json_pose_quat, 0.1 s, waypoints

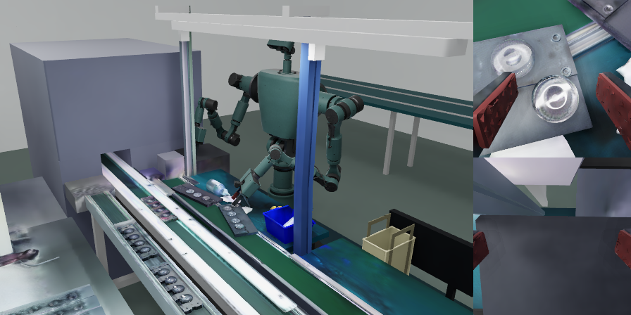R 323 -408 105, 28 1 -96, 3 -100 0, 86. L 394 136 42, 55 -32 -77, -50 -86 0, 52. Camera 1325 1549 863, -52 -78 -34, -83 55 0
{"right": {"position": [0.323, -0.408, 0.105], "rotation": [0.002, -0.990, -0.016, -0.140], "gripper": 0.086}, "left": {"position": [0.394, 0.136, 0.042], "rotation": [0.089, 0.908, -0.246, 0.328], "gripper": 0.052}}

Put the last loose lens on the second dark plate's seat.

{"left": {"position": [0.396, 0.136, 0.032], "rotation": [0.090, 0.908, -0.247, 0.327]}}
